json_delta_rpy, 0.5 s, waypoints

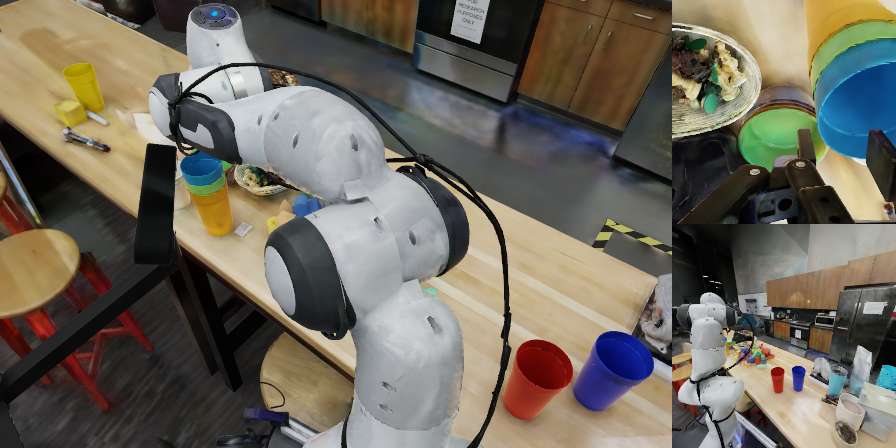R 419 571 248, 17 32 -93, -84 55 4, 35. Camera -196 -18 871, 61 31 -73, 44 -90 -1

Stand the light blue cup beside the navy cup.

{"arm": {"position": {"x": 12.0, "y": 9.2, "z": -52.0}, "rotation": {"roll": 0.7, "pitch": -0.3, "yaw": 0.7}, "grip": 0.40}}
